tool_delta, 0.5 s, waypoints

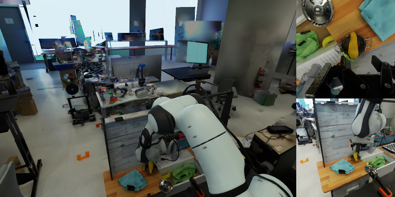R 17 871 817, 3 97 22, -99 0 11, 66. Camera 997, 0 43 90, 100 0 0

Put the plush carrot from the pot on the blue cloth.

R501496585499506494493
